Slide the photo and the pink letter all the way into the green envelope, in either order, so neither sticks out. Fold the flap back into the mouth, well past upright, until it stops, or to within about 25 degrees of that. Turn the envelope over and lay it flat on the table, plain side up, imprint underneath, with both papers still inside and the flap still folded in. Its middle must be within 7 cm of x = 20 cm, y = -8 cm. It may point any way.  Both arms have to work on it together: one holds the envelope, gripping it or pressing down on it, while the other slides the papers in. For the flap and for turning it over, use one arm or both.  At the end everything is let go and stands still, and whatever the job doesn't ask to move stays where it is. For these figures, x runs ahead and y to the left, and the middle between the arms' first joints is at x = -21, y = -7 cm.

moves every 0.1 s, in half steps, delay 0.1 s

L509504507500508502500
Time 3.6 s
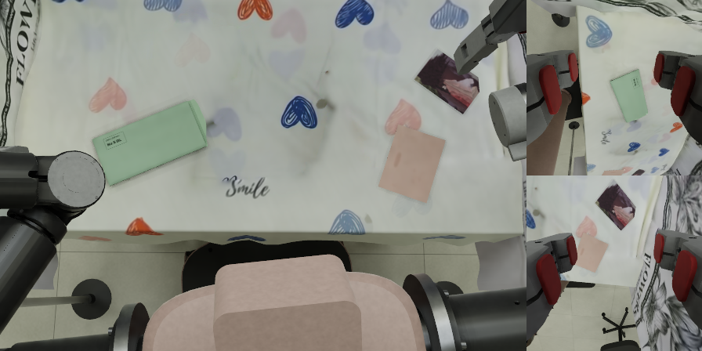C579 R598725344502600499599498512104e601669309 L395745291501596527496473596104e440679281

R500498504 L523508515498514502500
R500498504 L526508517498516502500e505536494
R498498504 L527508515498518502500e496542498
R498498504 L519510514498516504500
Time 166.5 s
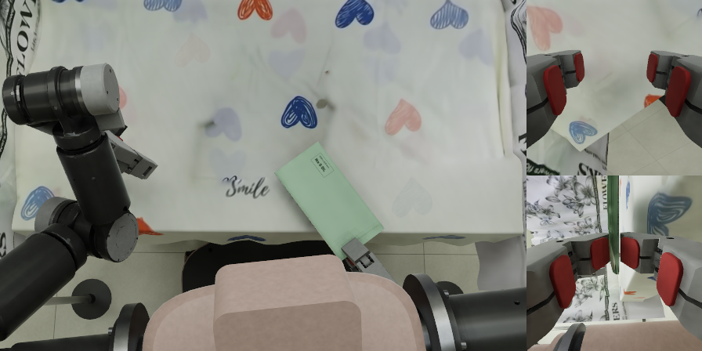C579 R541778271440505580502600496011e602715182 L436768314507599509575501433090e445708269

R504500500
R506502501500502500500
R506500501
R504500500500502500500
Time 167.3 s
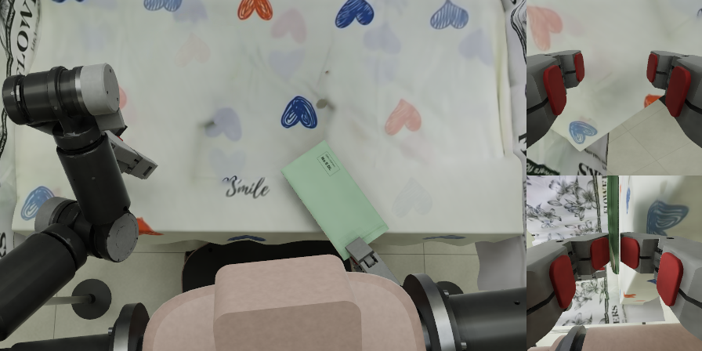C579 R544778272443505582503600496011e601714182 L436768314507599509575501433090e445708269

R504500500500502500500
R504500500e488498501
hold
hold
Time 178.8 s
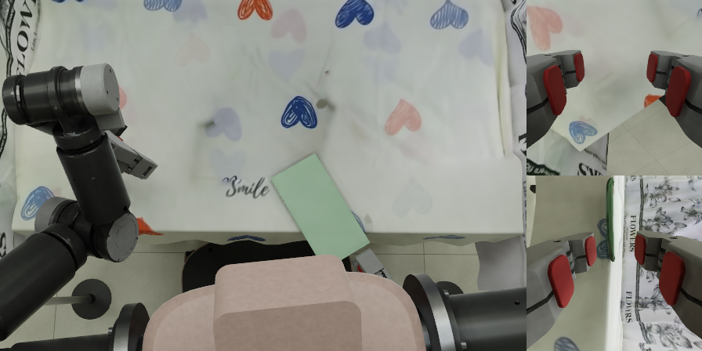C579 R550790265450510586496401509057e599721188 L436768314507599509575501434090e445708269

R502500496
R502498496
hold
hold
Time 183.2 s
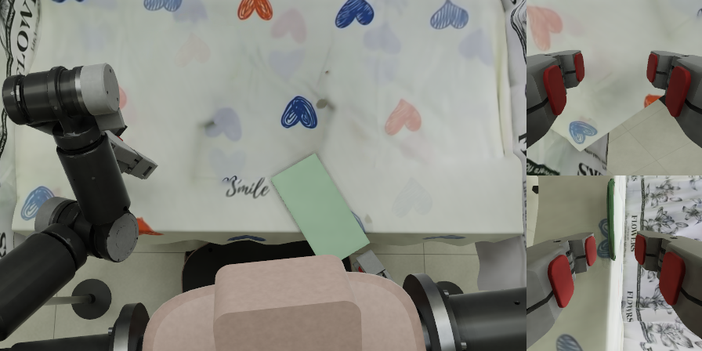C579 R551790264450511586495401511056e599721188 L436768314507599509575501434090e445708269

hold
hold
hold
hold
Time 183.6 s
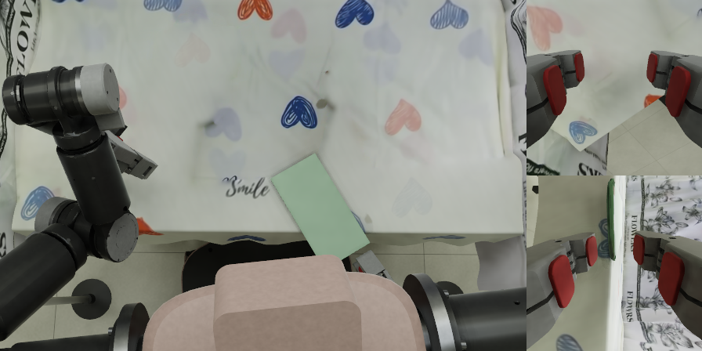C579 R551790264450511586495401511055e599721188 L436768314507599509575501434090e445708269

hold
hold
hold
hold
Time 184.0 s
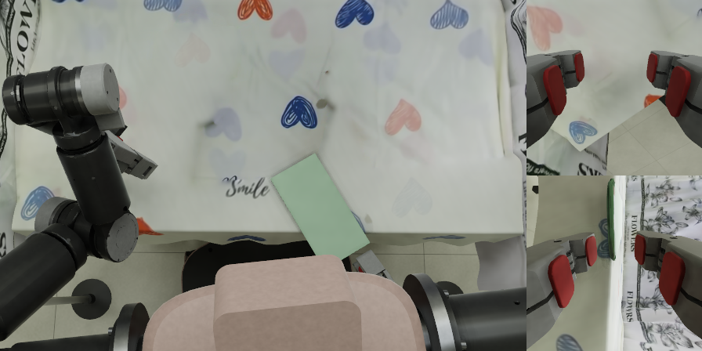C579 R551790264450511586495401511054e599721188 L436768314507599509575501434090e445708269

hold
hold
hold
hold
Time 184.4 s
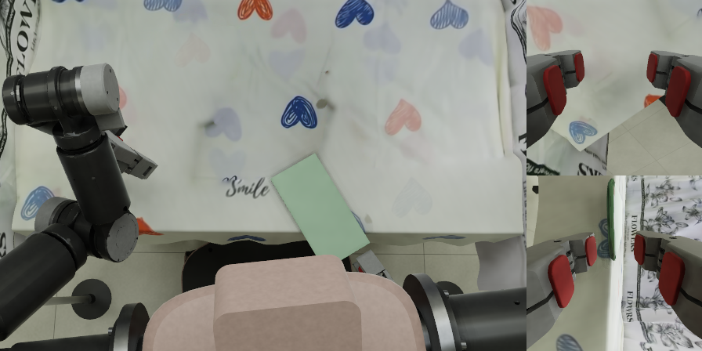C579 R551790264450511586495401511057e599721188 L436768314507599509575501434090e445708269

hold
hold
hold
hold
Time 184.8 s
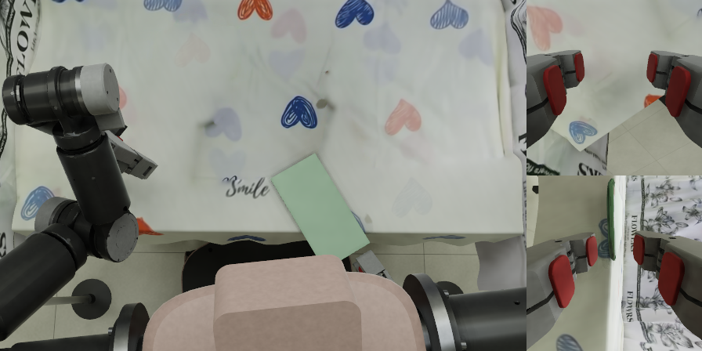C579 R551790264450511586495401511054e599721188 L436768314507599509575501434090e445708269

hold
hold
hold
hold
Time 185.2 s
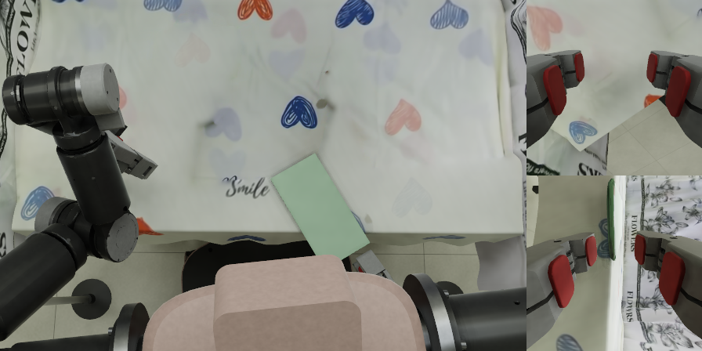C579 R551790264450511586495401511054e599721188 L436768314507599509575501434090e445708269

hold
hold
hold
hold
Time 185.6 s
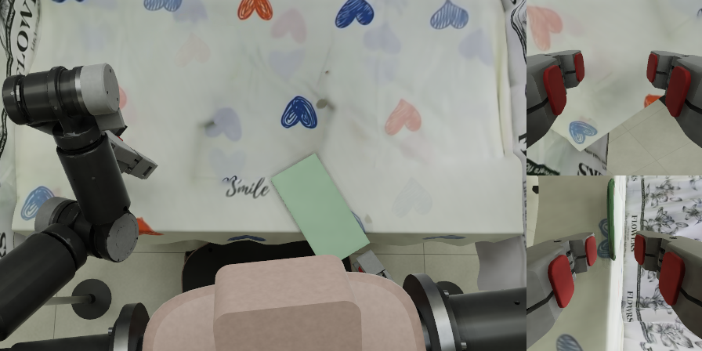C579 R551790264450511586495401511057e599721188 L436768314507599509575501434090e445708269

hold
hold
hold
hold
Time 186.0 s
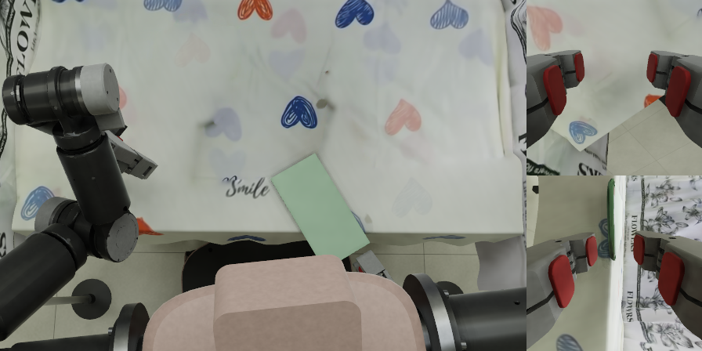C579 R551790264450511586495401511054e599721188 L436768314507599509575501434090e445708269

hold
hold
hold
hold
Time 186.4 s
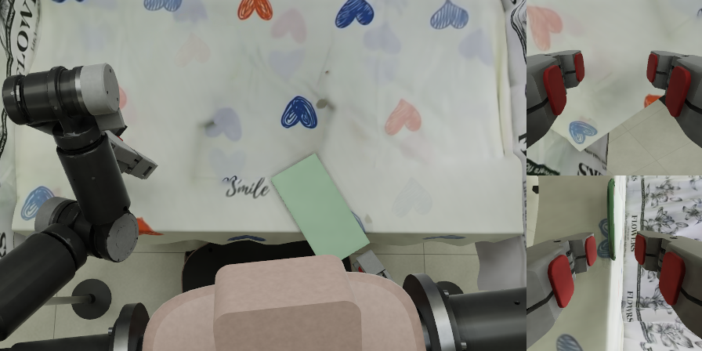C579 R551790264450511586495401511056e599721188 L436768314507599509575501434090e445708269

hold
hold
hold
hold
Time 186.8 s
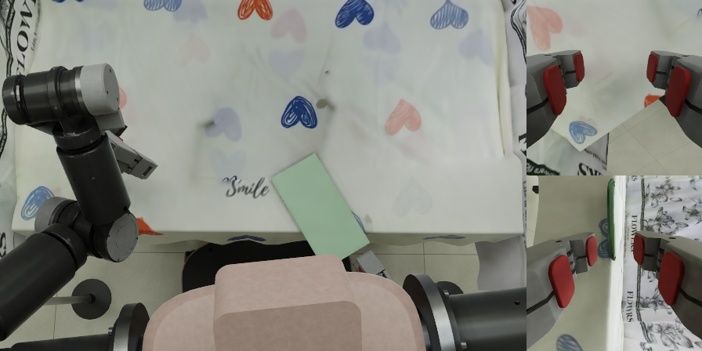C579 R551790264450511586495401511054e598720187 L436768314507599509575501434090e445708269

R491496493498498498500
R484490484
R482488482498498498500
R482490484496496498500
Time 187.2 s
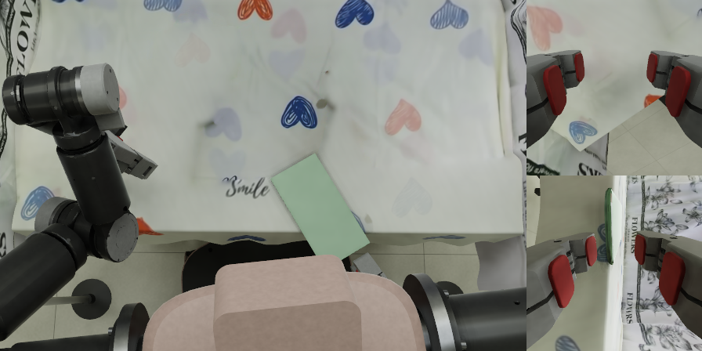C579 R548788261449513585494401511055e597717185 L436768314507599509575501434090e445708269

R489494491474504535500
R496498498453514575500
R498498500451514583500
R500500498449512583500
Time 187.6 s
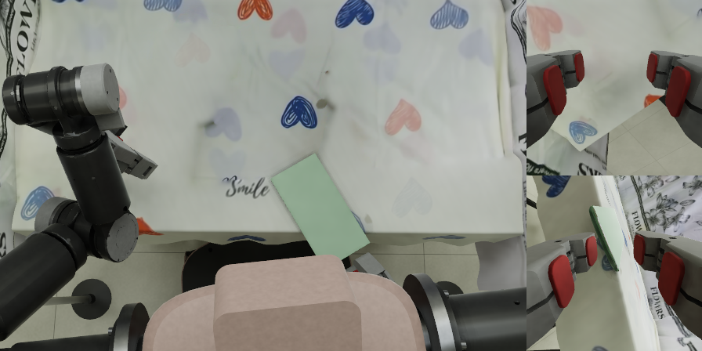C579 R547787261449514585539416538056e598714183 L436768314507599509575501434090e445708269

R500500498449514581500
R498500498451514581500e512500497
R498498498451514583500e514504502
R500500500449514583500
